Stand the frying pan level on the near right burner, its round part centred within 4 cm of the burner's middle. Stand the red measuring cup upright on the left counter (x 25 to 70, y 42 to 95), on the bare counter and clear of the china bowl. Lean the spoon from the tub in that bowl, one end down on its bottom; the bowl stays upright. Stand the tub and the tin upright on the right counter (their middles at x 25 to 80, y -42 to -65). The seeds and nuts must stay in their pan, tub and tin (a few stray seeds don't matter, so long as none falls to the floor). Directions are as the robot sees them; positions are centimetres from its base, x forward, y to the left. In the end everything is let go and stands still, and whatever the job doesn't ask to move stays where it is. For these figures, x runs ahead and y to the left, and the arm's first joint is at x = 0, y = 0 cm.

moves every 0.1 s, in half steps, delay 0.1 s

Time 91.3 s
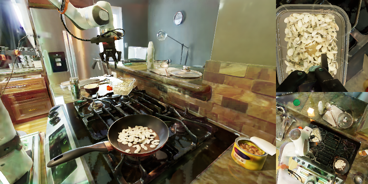C521 R462543464507600499403507522038e404448362

R497578548495502491493
R496576546496504493500
R500570541496504493500
R505562534497506495500
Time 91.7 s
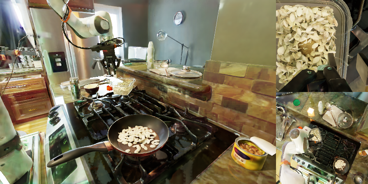C521 R461554468510600498403510521031e408450366

R507558528497506495500
R508554523497504495500
R511552519497504495500
R509550516500504496500
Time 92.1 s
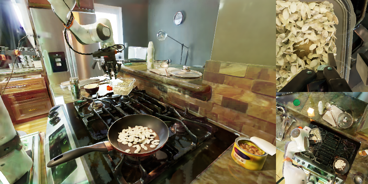C521 R462561470510599498403511521031e411452369

R508548514500504496500
R506536510498504497500
R506524510497504495500
R506514510497504495468
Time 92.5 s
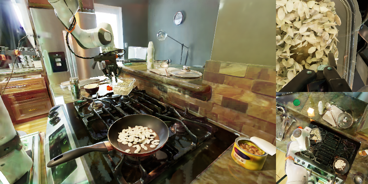C521 R462566470510599498403510521031e412453371

R504508511499504494468
R504508511500504496471
R504508511498504497480
R503508510498504497490
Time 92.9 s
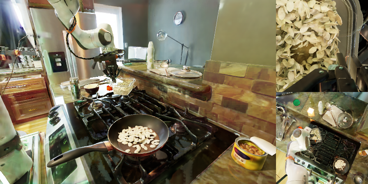C521 R463566471511599498403512522003e413454371

R502508508
R502508508
R501508506
R502506503
